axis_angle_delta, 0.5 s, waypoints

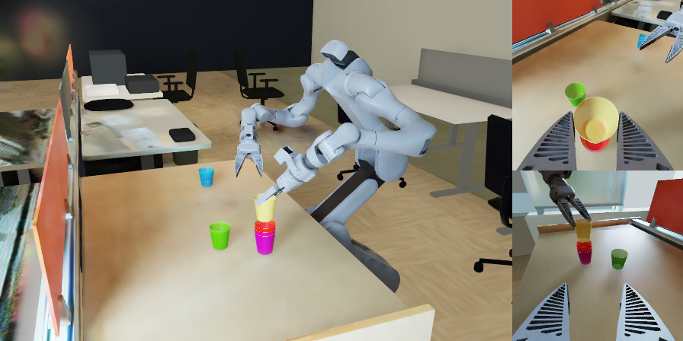R 387 -24 189, 29 82 -50, 94 -34 0, 92. L 433 299 216, 37 -60 -71, -86 -52 0, 78. Camera 980 1686 864, -32 -88 -34, -94 34 0

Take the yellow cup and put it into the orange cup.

right position: 0.0 0.0 0.0; rotation: 0.18 -0.47 0.86 0.1; gripper: 9.4
left position: 0.0 0.2 -7.2; rotation: 0.37 -0.77 0.52 0.3; gripper: 7.4
